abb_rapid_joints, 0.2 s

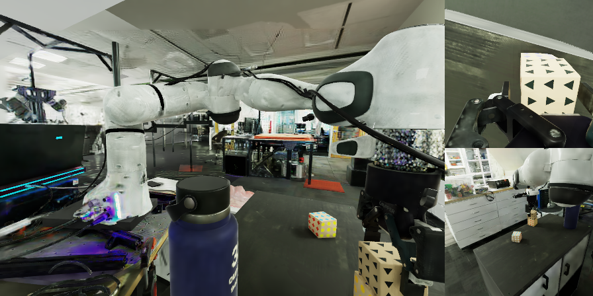R joints -144 -76 100 -101 78 102 126, 582 -264 450, 0 0 -100, -15 -99 0, 86. Camera 346 -535 669, -8 99 -11, 100 8 0
MoveAbsJ [-144.3,-75.9,100.0,-101.0,78.1,102.4,125.6], vmax, fine, tool0;
g_MoveTo 86.5;

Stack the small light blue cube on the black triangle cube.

MoveAbsJ [-144.0,-75.6,99.5,-101.3,77.8,102.1,125.7], vmax, fine, tool0;
g_MoveTo 85.9;
